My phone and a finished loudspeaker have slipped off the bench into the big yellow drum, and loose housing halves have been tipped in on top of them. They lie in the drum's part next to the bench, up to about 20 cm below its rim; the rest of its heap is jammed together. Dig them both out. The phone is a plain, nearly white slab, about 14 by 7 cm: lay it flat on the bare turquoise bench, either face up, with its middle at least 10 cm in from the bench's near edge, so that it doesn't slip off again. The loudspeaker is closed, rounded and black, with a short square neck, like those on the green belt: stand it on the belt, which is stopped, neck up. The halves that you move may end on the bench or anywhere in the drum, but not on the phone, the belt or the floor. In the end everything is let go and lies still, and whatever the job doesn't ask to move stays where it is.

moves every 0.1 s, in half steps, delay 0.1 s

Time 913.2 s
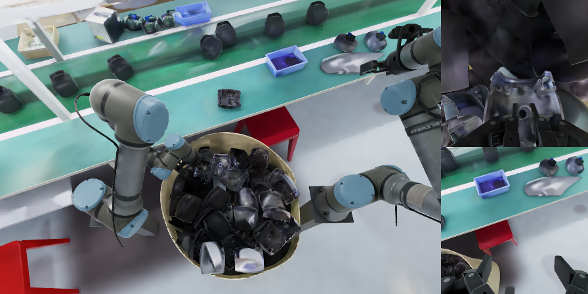C564 R632670405500589547600499502088 L478800361534594494426530560018

L500476500
L500488500
hold
hold
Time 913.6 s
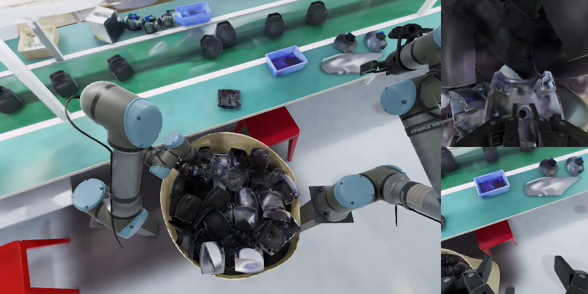C564 R632670405500589547600499502088 L478797361534594494426530560018

hold
L502494504
L505480517
L509458537
L510434556
L509412565
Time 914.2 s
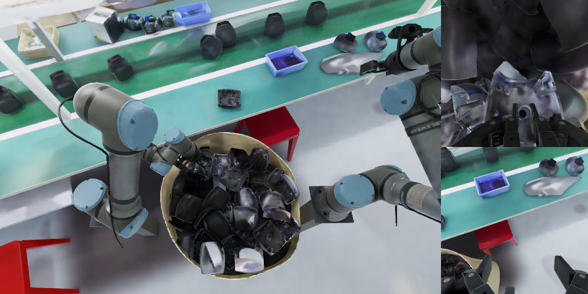C564 R632670405500589547600499502088 L479792364533594494426530560018

L506394569
L502380564
L497372555
L493374542
